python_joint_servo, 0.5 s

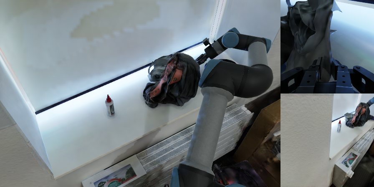R joints -224 -22 34 -72 -50 -98, 759 -325 67, 17 72 -68, 73 -55 -40, 14. Camera -83 330 933, 64 -24 -73, -37 -93 -1
arm.servo_j([-3.906, -0.387, 0.586, -1.264, -0.879, -1.718])
arm.gripper.move(0.014)

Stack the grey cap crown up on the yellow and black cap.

arm.servo_j([-3.949, -0.423, 0.606, -1.204, -0.838, -1.848])
arm.gripper.move(0.000)
